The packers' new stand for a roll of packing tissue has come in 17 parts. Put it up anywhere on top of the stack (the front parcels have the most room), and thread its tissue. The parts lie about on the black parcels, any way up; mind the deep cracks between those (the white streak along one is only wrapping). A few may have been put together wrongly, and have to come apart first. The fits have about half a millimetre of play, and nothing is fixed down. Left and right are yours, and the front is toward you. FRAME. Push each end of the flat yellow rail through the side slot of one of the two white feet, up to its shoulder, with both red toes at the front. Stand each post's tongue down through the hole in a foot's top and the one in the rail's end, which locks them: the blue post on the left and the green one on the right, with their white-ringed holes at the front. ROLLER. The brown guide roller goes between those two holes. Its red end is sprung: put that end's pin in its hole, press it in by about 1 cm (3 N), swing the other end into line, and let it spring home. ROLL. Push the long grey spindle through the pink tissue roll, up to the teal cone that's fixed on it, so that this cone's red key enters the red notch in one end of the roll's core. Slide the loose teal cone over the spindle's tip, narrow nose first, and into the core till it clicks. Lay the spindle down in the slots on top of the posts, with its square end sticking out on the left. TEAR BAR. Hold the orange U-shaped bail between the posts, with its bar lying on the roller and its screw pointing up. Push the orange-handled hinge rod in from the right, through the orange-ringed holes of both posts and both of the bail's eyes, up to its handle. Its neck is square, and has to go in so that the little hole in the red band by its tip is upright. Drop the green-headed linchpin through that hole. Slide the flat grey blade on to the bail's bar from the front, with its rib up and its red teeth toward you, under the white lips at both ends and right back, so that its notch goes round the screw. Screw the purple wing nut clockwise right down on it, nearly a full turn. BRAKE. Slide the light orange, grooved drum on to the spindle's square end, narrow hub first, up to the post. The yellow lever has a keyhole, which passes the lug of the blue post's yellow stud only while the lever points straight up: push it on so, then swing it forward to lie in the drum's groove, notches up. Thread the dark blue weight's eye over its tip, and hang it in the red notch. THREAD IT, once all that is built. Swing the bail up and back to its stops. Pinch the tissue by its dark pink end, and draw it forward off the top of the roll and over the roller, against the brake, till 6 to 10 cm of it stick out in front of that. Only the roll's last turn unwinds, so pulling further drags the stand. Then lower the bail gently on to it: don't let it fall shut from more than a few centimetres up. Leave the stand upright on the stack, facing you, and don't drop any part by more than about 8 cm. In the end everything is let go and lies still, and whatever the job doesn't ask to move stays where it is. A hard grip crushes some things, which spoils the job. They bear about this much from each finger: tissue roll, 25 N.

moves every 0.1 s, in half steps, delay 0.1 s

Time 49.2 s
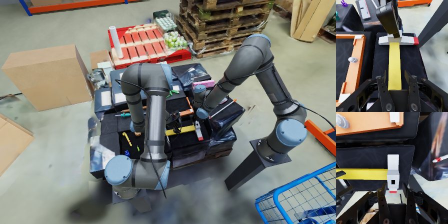C553 R554773426505595469598500519052 L516777421549587510521499402060

R494464515 L484470498
R494470513 L487472501
R495480509 L494484500
R496492505 L498492501
R497496503
